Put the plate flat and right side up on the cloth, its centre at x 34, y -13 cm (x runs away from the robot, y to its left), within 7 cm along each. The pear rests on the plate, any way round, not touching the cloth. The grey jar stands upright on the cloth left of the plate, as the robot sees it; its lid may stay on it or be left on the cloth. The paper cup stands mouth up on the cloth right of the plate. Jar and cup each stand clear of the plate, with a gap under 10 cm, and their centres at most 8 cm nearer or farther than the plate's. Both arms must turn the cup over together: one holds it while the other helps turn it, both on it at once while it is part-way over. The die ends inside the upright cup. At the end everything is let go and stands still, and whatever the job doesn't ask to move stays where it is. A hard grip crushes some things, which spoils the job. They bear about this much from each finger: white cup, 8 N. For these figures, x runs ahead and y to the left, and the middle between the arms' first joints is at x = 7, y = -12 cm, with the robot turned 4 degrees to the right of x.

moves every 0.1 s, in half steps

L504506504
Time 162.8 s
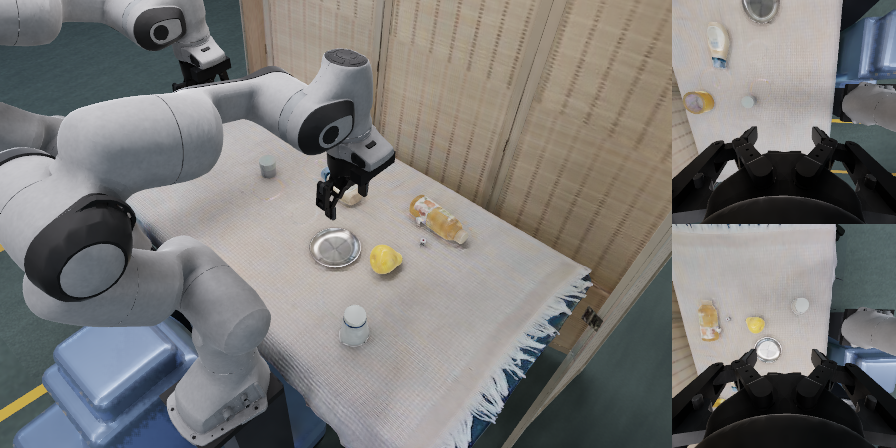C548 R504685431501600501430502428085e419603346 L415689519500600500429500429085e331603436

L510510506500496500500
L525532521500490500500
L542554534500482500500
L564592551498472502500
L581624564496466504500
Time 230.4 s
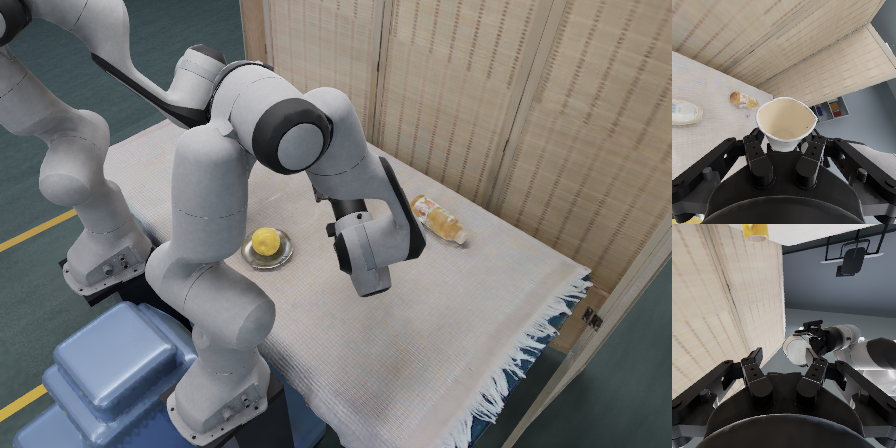C548 R498694480472472592406488468068e473604397 L485681493591529471512414450064e346595466

R607550485400492507500 L483512481554542502500
R619548491388494507500 L485530469560548497500
R622552498386500507500 L495566444565552489500
R620560502386506505500 L502596418563556485500
R614582509388512505500 L507632392561560485500
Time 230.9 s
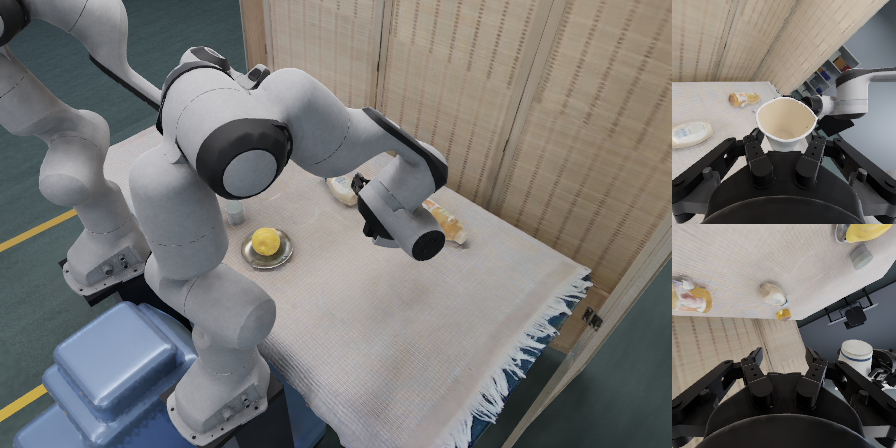C548 R521705475475540588407464490068e462597382 L482688484582540459489440421064e348595466

R610602513388516503500 L512654380559562485500
R611620515388522501500 L520662379557562481500
R613632515390526497500 L523662381555560479500
R589616520418518496500 L524618419539542486500
R591628518420520494500 L530614423537540484500
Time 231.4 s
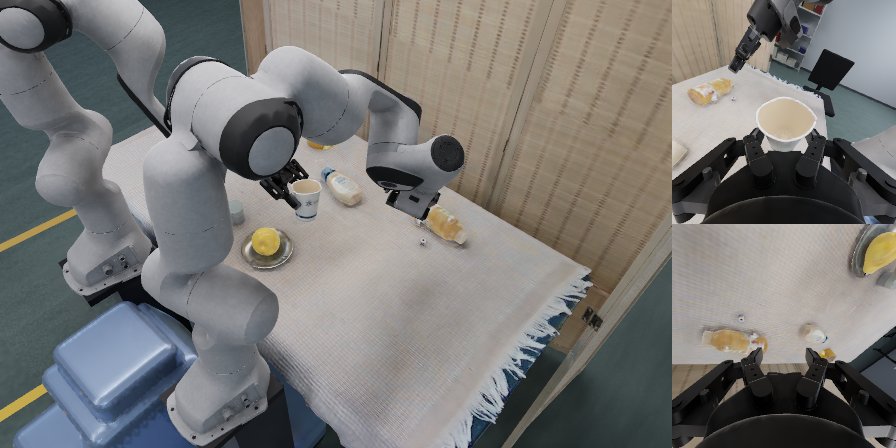C548 R539718474488586550410469530068e464600392 L480714462568550446454471416064e368595466

R600640509412524490500 L534614421541542480500
R604648503412526488500 L534624417541544478500
R602650509419524484500 L532636415539542482500
R580636512439516487500 L531634437531532487500
R558618509454508492500 L530626457522522491500
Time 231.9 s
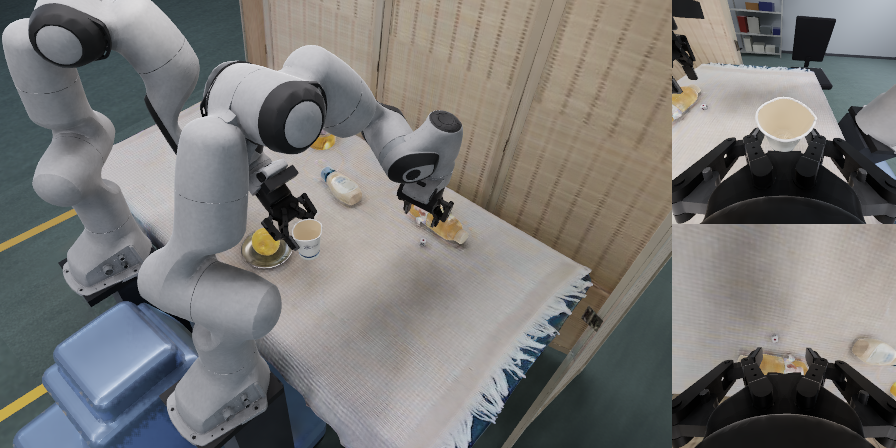C548 R553739474499599512417493555068e471610413 L481733447559556441432495427064e386600463

R536586504470500497500 L529612481514512495500
R524558497478496499500 L528600495508506494500
R516534497484494499500 L528584501504502494500
R510522498486494499500 L526570501
R506518498488494499500 L524554499
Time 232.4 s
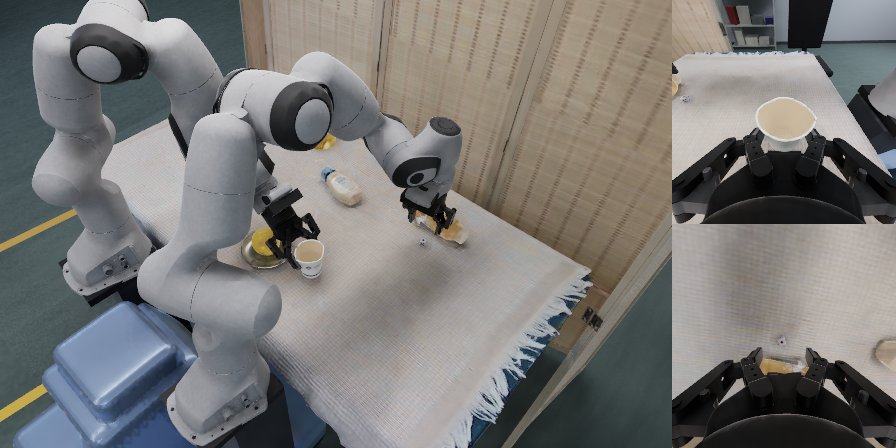C548 R556745474500600506418497557068e473616420 L482747445556559442429499430064e399606462

R504520498488494501500 L524542499498498494500
R504522498488494501500 L524530501498498494500
R502522498488494501500 L522522501498498494500
R504522498488496499500 L522516499498498494500
R504520500490496500500 L520514499496498492500
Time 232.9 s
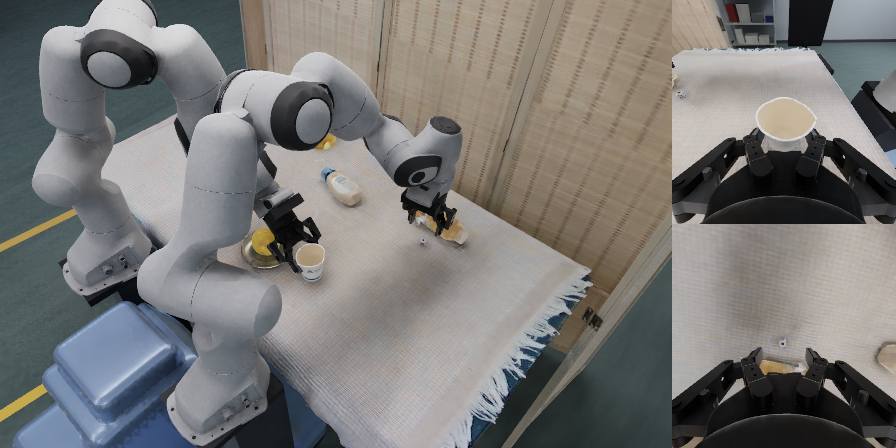C548 R556747474500600502417499555068e473617421 L482751446556560442429499430064e403608462

R504514502494498500500 L520514499498500494500
R502508502 L520514499498500494500
L516516501
R500494498 L512512503
R498492498 L506508502
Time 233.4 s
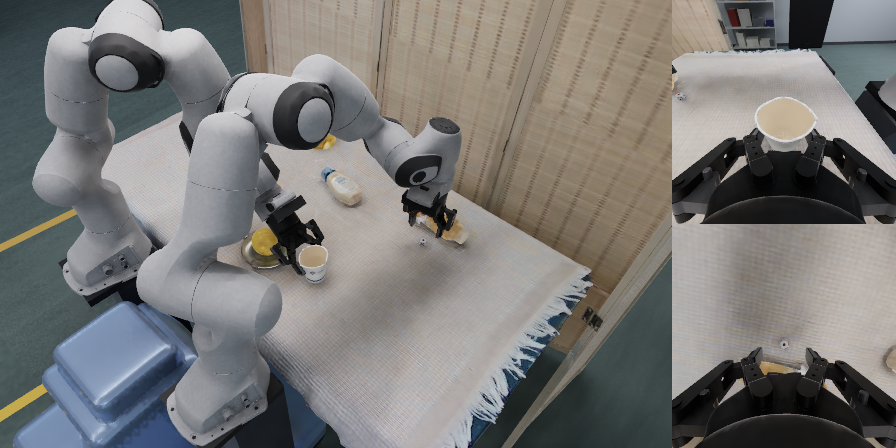C548 R557749474500600500416501554068e473620424 L484753445557558442429500430064e405610462

R498492498 L502502502
R496494500 L500496502
R494494500 L500494500
R494494500 L498492498
R494494500 L498494498
R494494500 L498494500
R494496500 L498494500
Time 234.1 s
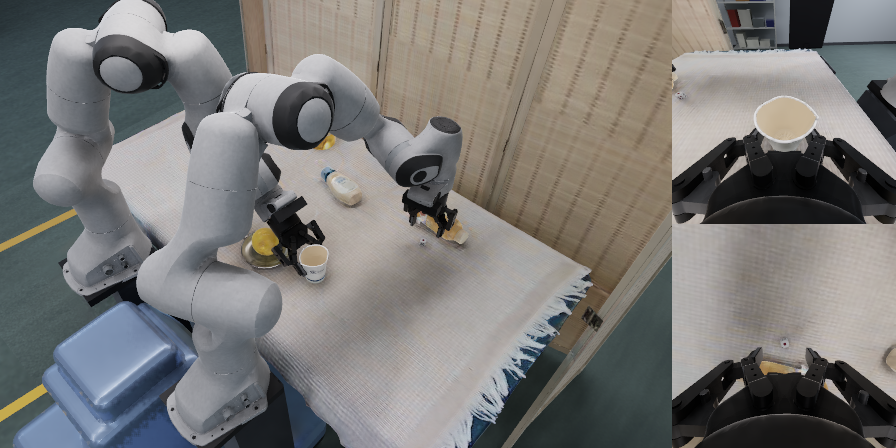C548 R557748474500600500416500555068e473619424 L485754445558558442429500430064e406611463

R494498500 L498494500
R494500498 L498494500
R494502498 L498494500
R496502498 L496496500500500500521
R496502496 L496496500500500500521
